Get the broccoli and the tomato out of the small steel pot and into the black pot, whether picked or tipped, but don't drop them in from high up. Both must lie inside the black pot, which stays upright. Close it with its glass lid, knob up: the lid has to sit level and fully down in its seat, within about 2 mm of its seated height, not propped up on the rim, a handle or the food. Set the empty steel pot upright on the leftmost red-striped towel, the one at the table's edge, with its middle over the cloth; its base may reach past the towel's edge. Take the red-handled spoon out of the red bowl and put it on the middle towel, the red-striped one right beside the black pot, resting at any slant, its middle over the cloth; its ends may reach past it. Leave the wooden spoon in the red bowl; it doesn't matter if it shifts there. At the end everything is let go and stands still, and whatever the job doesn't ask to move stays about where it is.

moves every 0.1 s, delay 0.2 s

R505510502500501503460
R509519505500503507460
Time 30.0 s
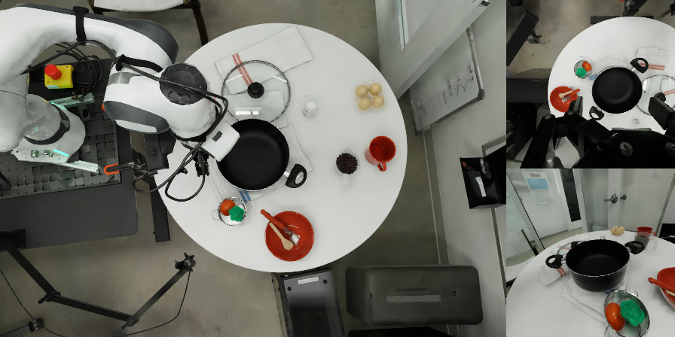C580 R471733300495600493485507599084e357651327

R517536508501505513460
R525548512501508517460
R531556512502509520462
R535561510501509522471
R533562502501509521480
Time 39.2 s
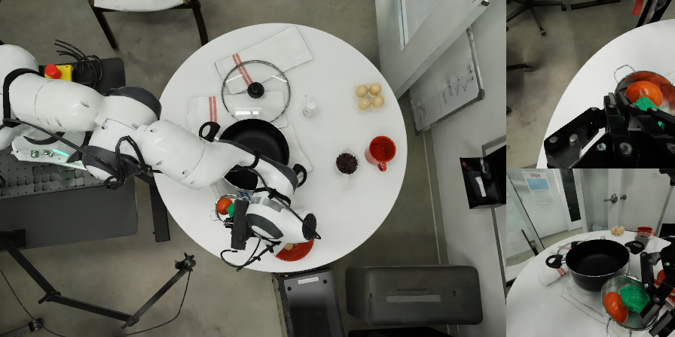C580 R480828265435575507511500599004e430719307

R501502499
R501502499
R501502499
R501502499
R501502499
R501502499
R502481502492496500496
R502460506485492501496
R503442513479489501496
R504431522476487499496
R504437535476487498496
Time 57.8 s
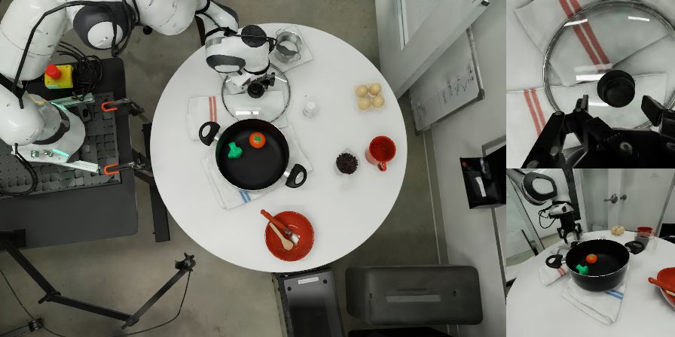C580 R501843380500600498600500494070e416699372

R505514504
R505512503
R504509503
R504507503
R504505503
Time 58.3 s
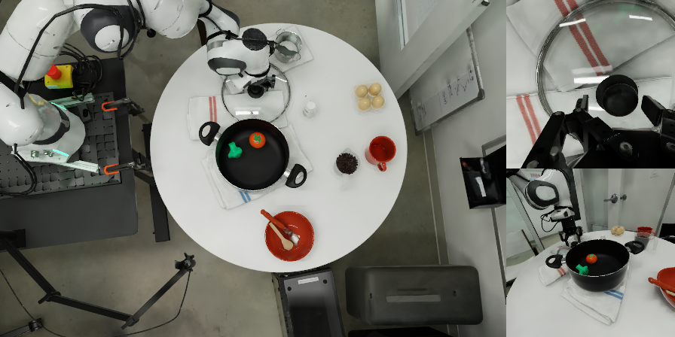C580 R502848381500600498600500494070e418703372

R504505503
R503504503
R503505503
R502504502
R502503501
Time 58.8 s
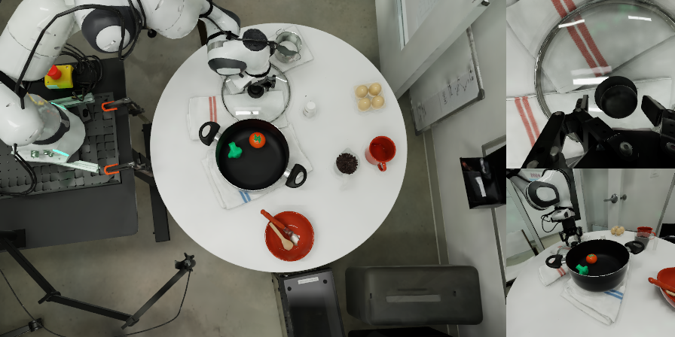C580 R502848381500600498600500493070e418703373

R501502500
hold
hold
hold
R500498499
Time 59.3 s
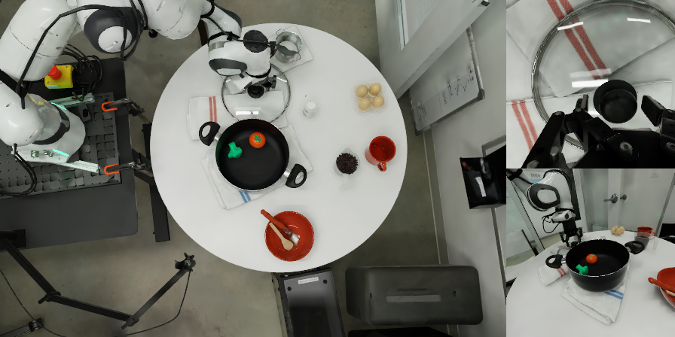C580 R502850382500600499600500492070e418705373

R500498499
R500498499
R500499498
hold
hold
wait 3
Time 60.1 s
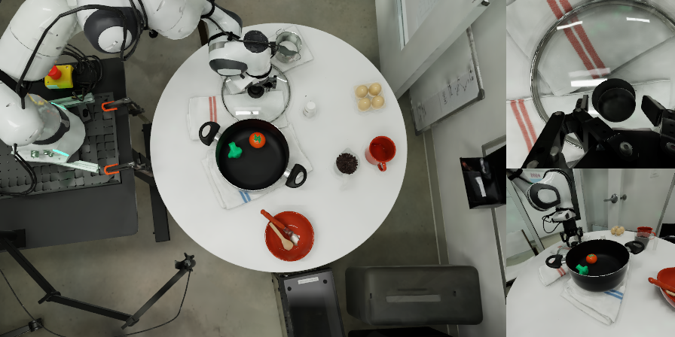C580 R503849381501600499600499493070e418705373

R498499500500500501460
R498499500500500501460
R498499500500500501460
R498499500500500501460
R497501499500500501460
R497503499500500501460
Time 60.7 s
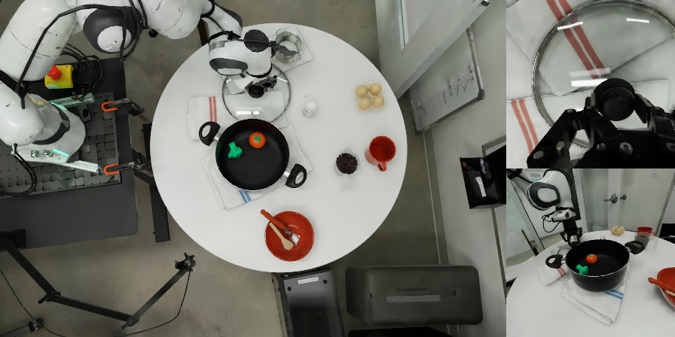C580 R503848381501600499600499493048e418704373

R497500499500500501460
R497497499500500501460
R498487502
R499478504
R500462506
R502447509500499500490
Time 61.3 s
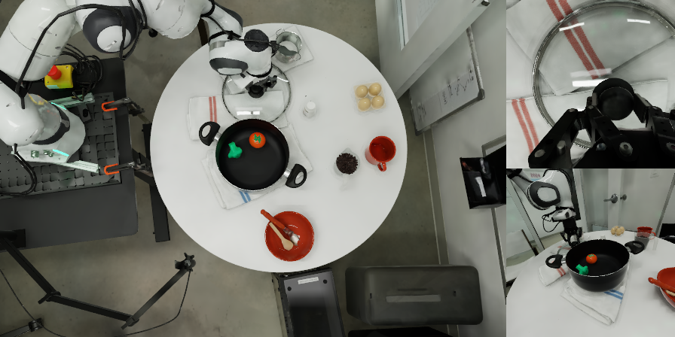C580 R503848382500600499600500493047e418704373

R503428509501495500490
R501415507501492500490
R497407500501488501490
R494404493501485501490
R491417475500481501490
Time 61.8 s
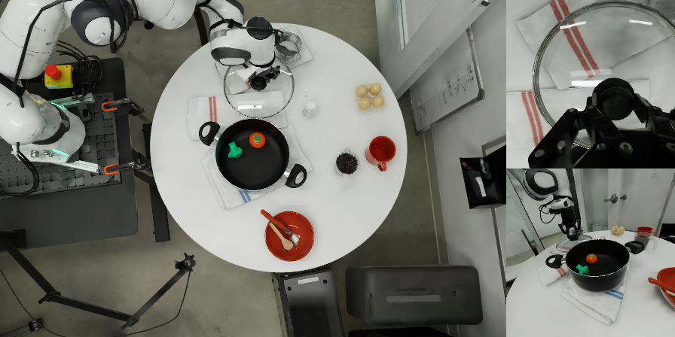C580 R505834384501600499600499498047e414697373

R488431460500479501490
R486453442500478501490
R486469431501478501490
R487479424501478500490
R489484422501478499490
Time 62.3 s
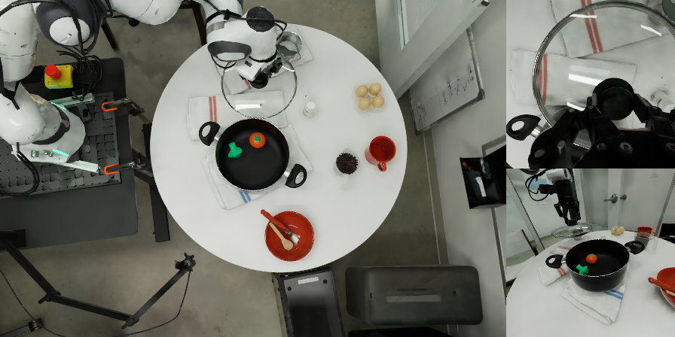C580 R505813374499600499598501522047e408682365

R492485425501478498490
R493484429502478497490
R495484432502477496490
R496484433502477496490
R497489440502479496490
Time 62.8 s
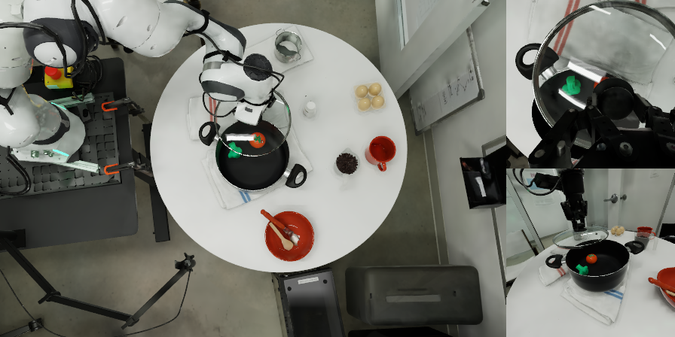C580 R500814343496600499589504546047e409677353

R499494448501482496490
R501501466501487496490
R504507482501491496490
R506504495500494496490
R509500502500496496490
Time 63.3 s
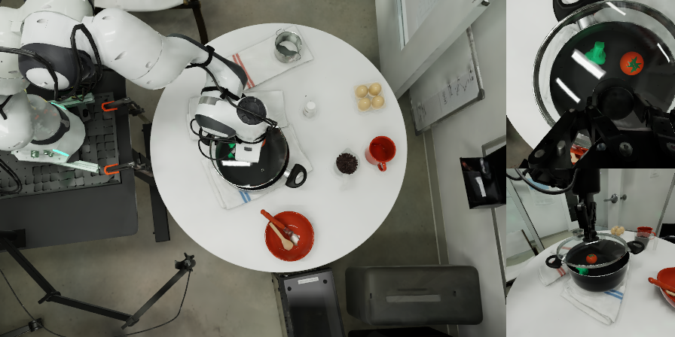C580 R497816321496600500577503564047e411676343

R510494503500498496490
R511490502500498495490
R512488501500499495490
R511488500500499495490
R508489500500499497490
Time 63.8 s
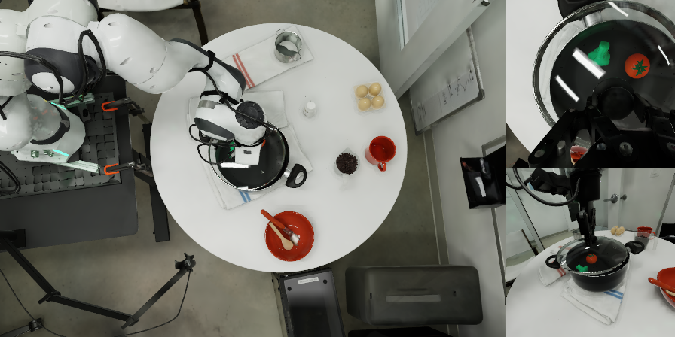C580 R496820321496600500574503567047e413677341

R505490500
R502492500
R501495500
R499498500
R497501500
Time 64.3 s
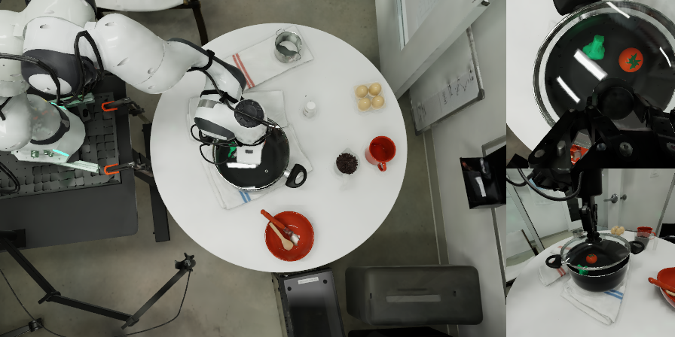C580 R499817321500600500574500567047e412676341

R497502501
R497502501
R497502500
R498501500
hold
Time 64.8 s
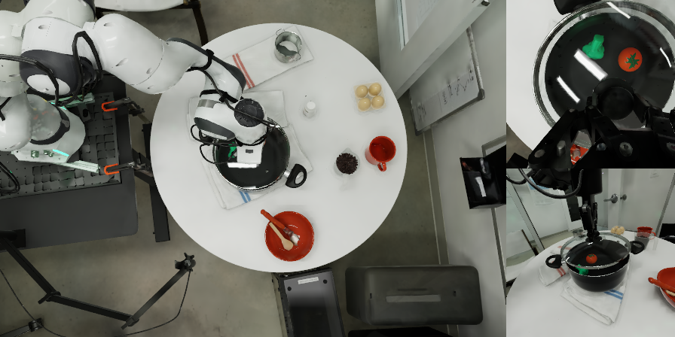C580 R499817321500600500573500568047e412676340

hold
hold
R502507499500501502490
R504513498500501503490
R505513498500501503490
R507516498500501503490
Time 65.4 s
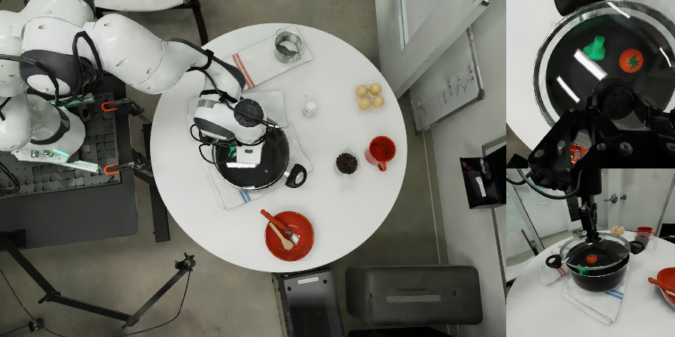C580 R498817321499600500574501568047e412676340

R508517498500501503490
R509516499
R510515500
R510513500
R511511500
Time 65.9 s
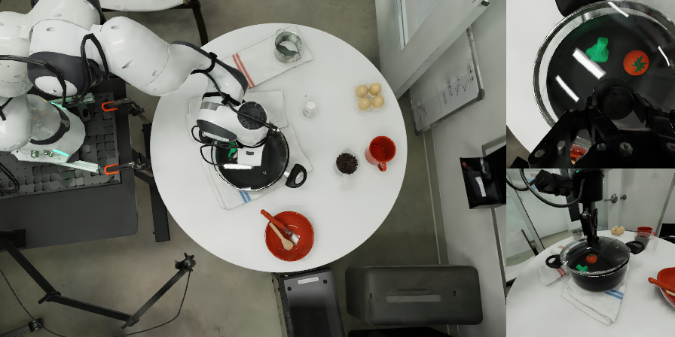C580 R498821320496600500574503567047e414678341

R510510500501500499490
R509509500501500498490
R507509501501500497490
R507510500501500496490
R507510500501500495490
